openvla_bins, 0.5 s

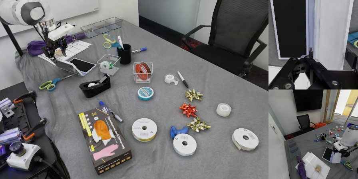R -412 -173 984, 7 75 66, -50 60 -63, 66. Camera 615, -6 -74 -67

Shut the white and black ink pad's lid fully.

158 95 163 129 128 128 190
